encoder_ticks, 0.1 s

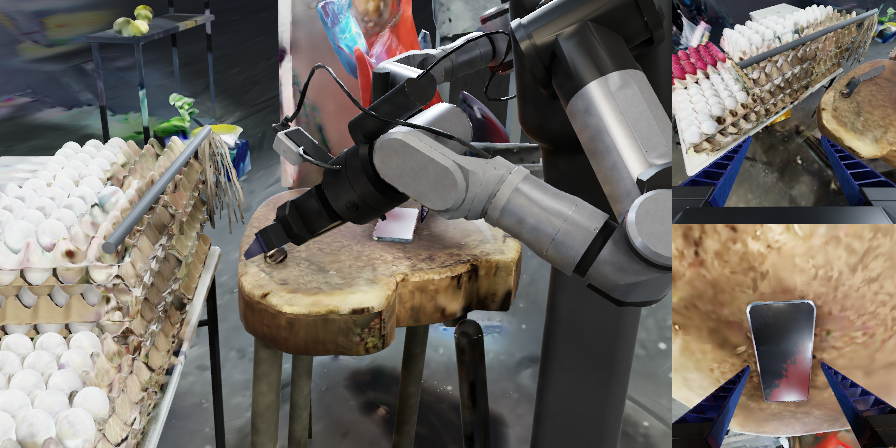R joints -55 -58 62 -103 -64 80 -133, 350 -229 19, 1 0 -100, 98 19 1, 103. L joints 24 37 28 -142 56 59 96, 344 322 186, 79 -21 -57, -26 -96 -1, 103. Camera -83 1138 586, 36 -85 -38, -92 -38 0
1419,1391,2753,877,1324,2956,539,103,2326,2466,2363,428,2689,2722,3144,103

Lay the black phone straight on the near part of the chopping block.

1425,1399,2757,889,1330,2948,535,100,2326,2466,2363,428,2689,2722,3144,103
